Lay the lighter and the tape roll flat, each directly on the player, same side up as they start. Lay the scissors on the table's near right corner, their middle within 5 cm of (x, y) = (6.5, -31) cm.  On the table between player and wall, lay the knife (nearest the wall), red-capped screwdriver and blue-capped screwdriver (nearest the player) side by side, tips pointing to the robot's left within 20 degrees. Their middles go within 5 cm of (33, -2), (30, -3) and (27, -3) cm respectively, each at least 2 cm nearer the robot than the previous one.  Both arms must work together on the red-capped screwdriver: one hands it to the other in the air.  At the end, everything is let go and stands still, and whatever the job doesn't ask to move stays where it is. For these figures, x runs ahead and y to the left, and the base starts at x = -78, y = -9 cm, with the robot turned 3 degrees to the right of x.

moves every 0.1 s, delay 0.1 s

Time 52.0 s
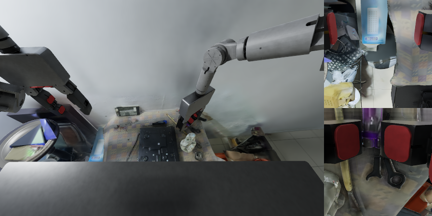C552 R542655337500600500582500558003e592510303 L394607329503600499600497501106e361549304 E500552

R500488498
R500486498
R500488499
R500488500
R500487500
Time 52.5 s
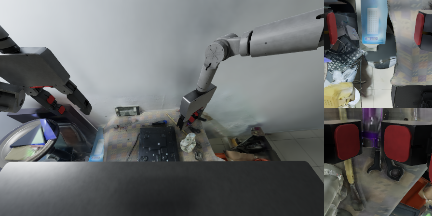C552 R543650336501600500582499558003e592508301 L394607329503600499600497501106e361549304 E500552

R500486500
R500486501
R500492501
R500492501
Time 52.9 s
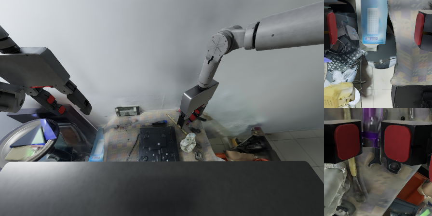C552 R542645336501600500582499558003e593505300 L394607329503600499600497501106e361549304 E500552

R500488501
R500486501
R500486501
R500492500
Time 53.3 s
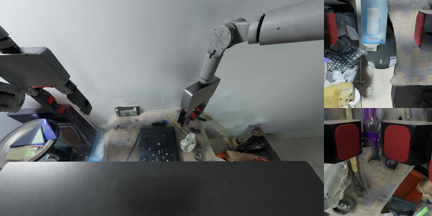C552 R543640337501600500582499558003e593504299 L394607329503600499600497501106e361549304 E500552

hold
hold
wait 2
R497500499e499500500
R489500497500503501498e496500500
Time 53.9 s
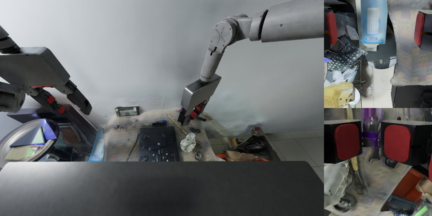C552 R542638337501600500582499558003e592503298 L394607329503600499600497501106e361549304 E500552

R478499494501506502498e492499498
R468499490501508503498e487498497
R460499485501510504498e484498496
R454498480501512504498e481498495
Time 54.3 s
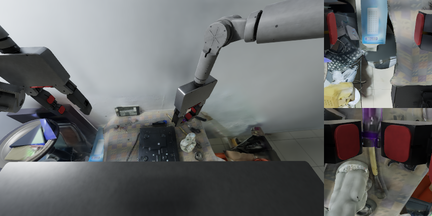C552 R532638333498600501587501549003e589503297 L394607329503600499600497501106e361549304 E500552

R450498476501513504498e478498494
R449499472500513505498e478499493
R450499468499513505498e478499492
R451499466498514505498e477500492
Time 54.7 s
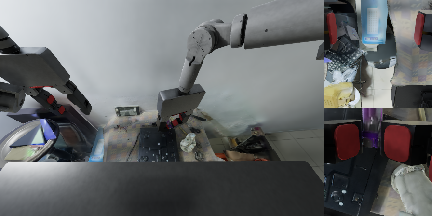C552 R509637321491600503596508528003e579502294 L394607329503600499600497501106e361549304 E500552

R455500464497513504498e478500492
R460500464497512504498e480500492
R466501466497511503498e484499492
R473501471498509503498e486500493
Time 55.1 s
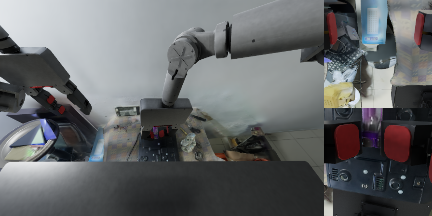C552 R492637305485599500599514509003e571502291 L394607329503600499600497501106e361549304 E500552

R481500478498506502498e491500495
R489500488499503501498e494500497
R496501496e497500499
hold
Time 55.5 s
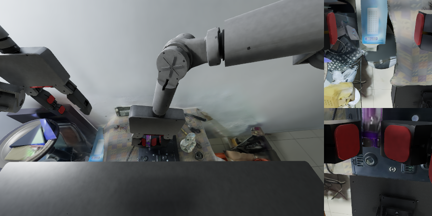C552 R485637298483599499598517503003e568502289 L394607329503600499600497501106e361549304 E500552

hold
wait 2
R501506500
R502511500
R502509500
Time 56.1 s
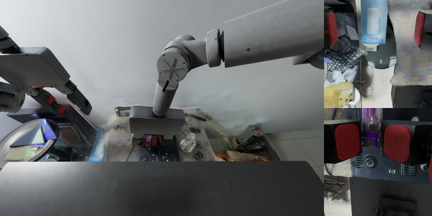C552 R486639299483599500598517503003e568502289 L394607329503600499600497501106e361549304 E500552

R502510500
R502512501
R502509500
R501506500
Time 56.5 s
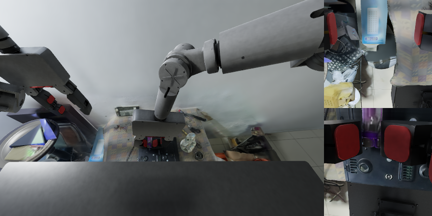C552 R487643299483599500598517503003e568504290 L394607329503600499600497501106e361549304 E500552

R500505500
R500502500499501500533
R500500500499501500533e502504505
R500499500500500500523
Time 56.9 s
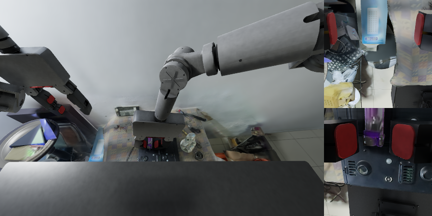C552 R487644299483599499598517502041e568505291 L394607329503600499600497501106e361549304 E500552

R500500500
R500500500
R500501501500500500508
R500500500
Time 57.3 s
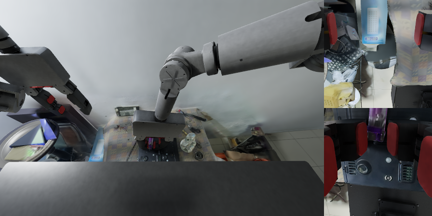C552 R487644299483599500598517502040e568504291 L394607329503600499600497501106e361549304 E500552

R501498501
R501497502
R500492501500499500512
R500487500500500500516
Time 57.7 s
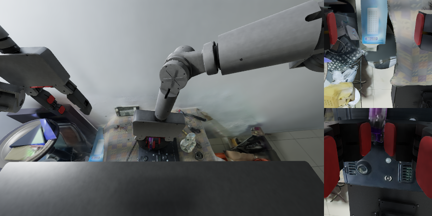C552 R487644299483599499599517502037e568504291 L394607329503600499600497501106e361549304 E500552

R500486500
R500487501
R503489503500500500506
R506489506500500500507
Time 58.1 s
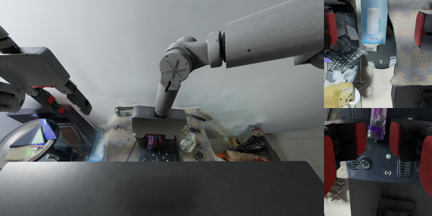C552 R487638300483599499599517502049e570502290 L394607329503600499600497501106e361549304 E500552

R506489508
R505491507
R503491503500500500540
R501490501500500500540
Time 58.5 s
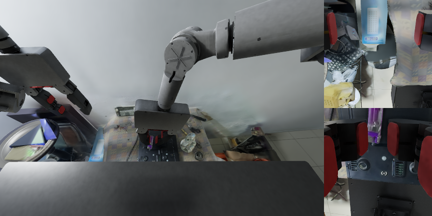C552 R490634302483599500599517502055e572501290 L394607329503600499600497501106e361549304 E500552

R500495500500500500534
R500499500500499500534
R500500500500499500508
hold
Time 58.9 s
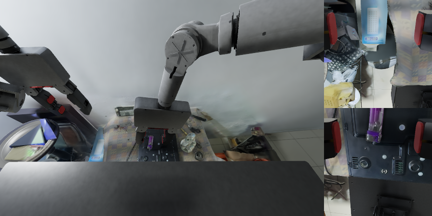C552 R490632302483599500599517503106e573500290 L394607329503600499600497501106e361549304 E500552

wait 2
R502500505e501499500
R508503516502499499500e502501502
R516506532503498499500e505503505
R524508545503496498500e507505508
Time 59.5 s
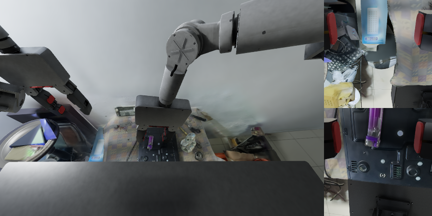C552 R492633309484599501599516505106e574501291 L394607329503600499600497501106e361549304 E500552

R532510554504495497500e508507509
R540512559504494496500e509508510
R546512561504494496500e510510511
R550512559504493495500e511510511
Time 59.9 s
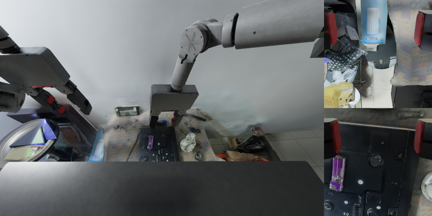C552 R506637332488599506598511514106e577503294 L394607329503600499600497501106e361549304 E500552

R552511554504493495500e510510510
R550510548503494495500e510509509
R544508539503494495500e508509508
R534506527502495496500e507506506
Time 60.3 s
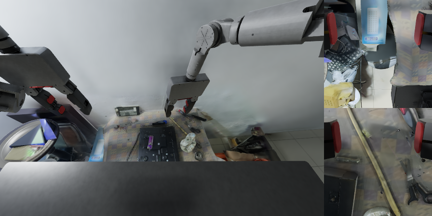C552 R530642357496599512597501525106e581507298 L394607329503600499600497501106e361549304 E500552

R520503515501498498500e504503503
R507501506e502501501
hold
hold
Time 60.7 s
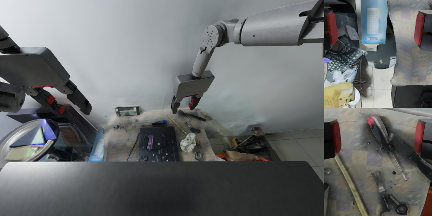C552 R536643361497599512596499527106e583508300 L394607329503600499600497501106e361549304 E500552

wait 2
R500500500500500500495
R500501499500500500495
R501502499501496499495
R502503500501493498495
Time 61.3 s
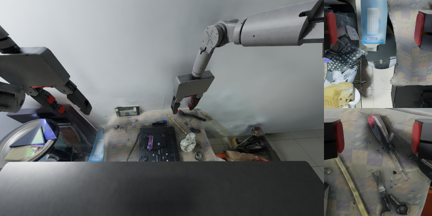C552 R535643360497599512596499528095e583508299 L394607329503600499600497501106e361549304 E500552

R502503500502492498495
R502502499502492498495
R503503499502492498495
R503503500502492498495
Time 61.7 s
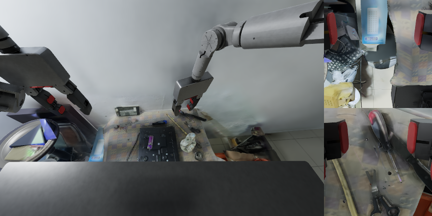C552 R536645359499599514591495540071e583508299 L394607329503600499600497501106e361549304 E500552

R501506502501495499495
R499508503500499500495
R499506503500500500495
R499506502500500500495
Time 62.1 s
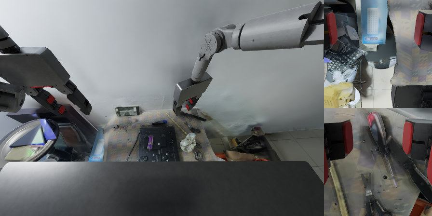C552 R536646360498599515590495544049e583509300 L394607329503600499600497501106e361549304 E500552

R498507502
R498507502500500500495
R500506501500500500495
R500506500500500500496
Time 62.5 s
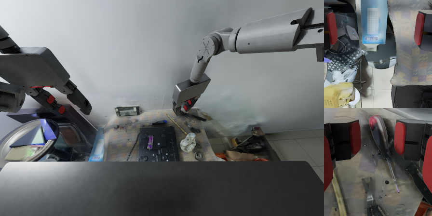C552 R535649361498599516590495544066e582510301 L394607329503600499600497501106e361549304 E500552

R500506500500500500495
R500505500500500500496
R500504500500500500495
R500504500500500500506
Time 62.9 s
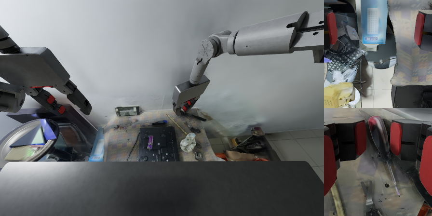C552 R535651362498599516590495544050e582511301 L394607329503600499600497501106e361549304 E500552

R500504500
R500503500500500500506
R500502500500500500495
R500501500500500500495e504502503
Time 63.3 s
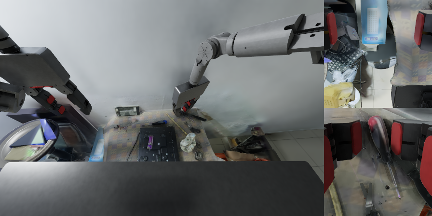C552 R535652362498599516590495544034e582512302 L394607329503600499600497501106e361549304 E500552

R501501499500500500495e505502503
R500500499500500500495
hold
R500500500500500500495
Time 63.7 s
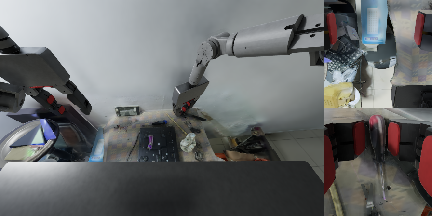C552 R535652362498599516590495544041e583512302 L394607329503600499600497501106e361549304 E500552

R501501500500500500495
hold
R500500499
R501501498
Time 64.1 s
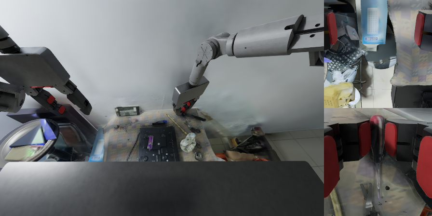C552 R535652361498599516589495545034e583512302 L394607329503600499600497501106e361549304 E500552

R501502498
R501501498
R501501498
R501502498
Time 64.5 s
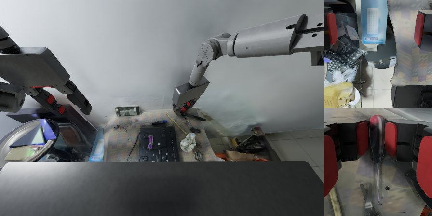C552 R535652362498599517589495545033e583512302 L394607329503600499600497501106e361549304 E500552

R501502498
R501502498
R501502497
R501502497
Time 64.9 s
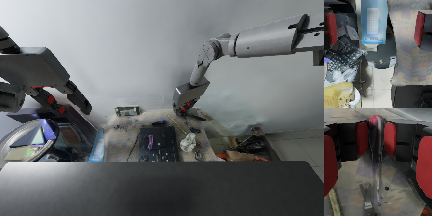C552 R535653362497598517589495545032e584512302 L394607329503600499600497501106e361549304 E500552

R501502497
R501501498500500500495
R501501499500500500495
R501502498499501499495
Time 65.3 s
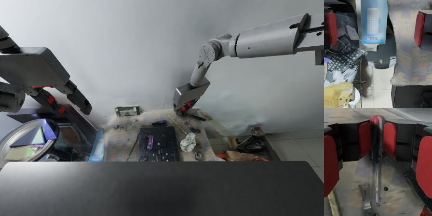C552 R535653362497598518589494545028e584511302 L394607329503600499600497501106e361549304 E500552

R501502498499501499495
R501503496499500500496e505502503
R500501499500500500495e506501503
R500501499500500500496
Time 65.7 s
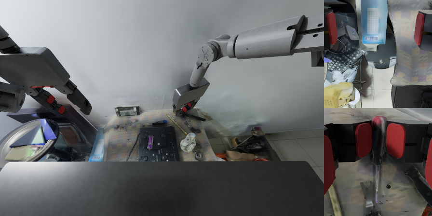C552 R536654360499599516589494544003e584512302 L394607329503600499600497501106e361549304 E500552

hold
hold
R500500500500500500508
hold
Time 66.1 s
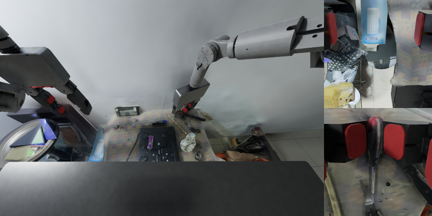C552 R536654359499599516589494545003e584513303 L394607329503600499600497501106e361549304 E500552

hold
hold
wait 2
R500499501501500500490
hold
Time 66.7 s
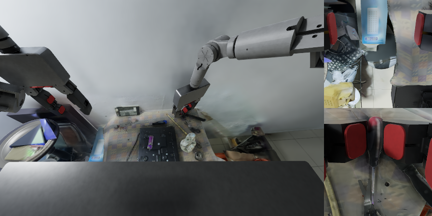C552 R536654359499599516589494544003e585512303 L394607329503600499600497501106e361549304 E500552

hold
hold
R501494499
R500488498
R500486499
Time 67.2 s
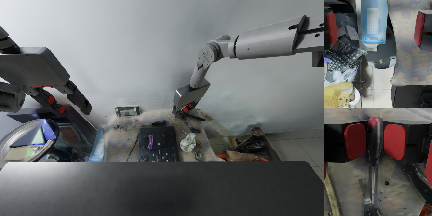C552 R537653359499599516589494545003e585512302 L394607329503600499600497501106e361549304 E500552

R500487499
R500488497
R500487496
R500486496
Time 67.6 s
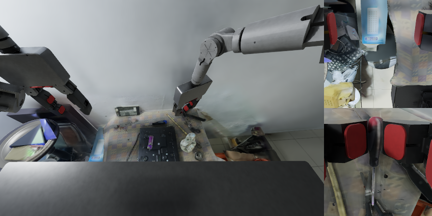C552 R537647358499599516589493544003e586508300 L394607329503600499600497501106e361549304 E500552

R500486496
R501487495
R500492497
R500491498
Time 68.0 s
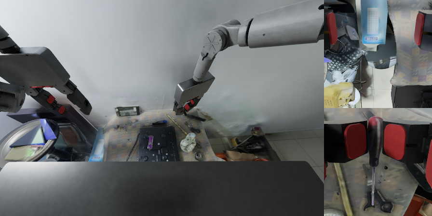C552 R537642356499599516589493545003e587504298 L394607329503600499600497501106e361549304 E500552

R500488496
R500486495
R500487495
R500487496
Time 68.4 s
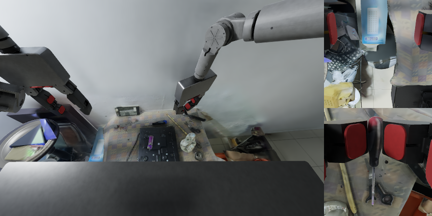C552 R537637355499599517589493545003e587502296 L394607329503600499600497501106e361549304 E500552

R500491498
R500497499
hold
hold
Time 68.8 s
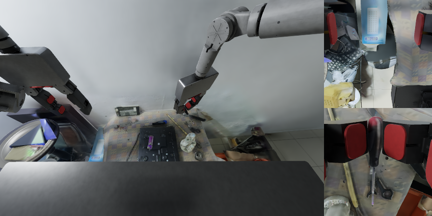C552 R537635354499599516589493545003e588500295 L394607329503600499600497501106e361549304 E500552

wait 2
R500500500500501501498e501500500
R498499500500503501498e500500500
R496499499500506501498e498501500
R496500499500508502498e498500500
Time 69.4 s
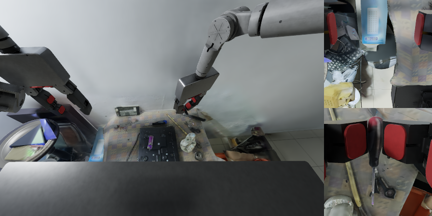C552 R537634354499599517592494540003e588500295 L394607329503600499600497501106e361549304 E500552

R493499498499510503498e497500499
R491499497499513503498e495501500
R489499497499515503498e495501500
R488499495499517504498e495501499
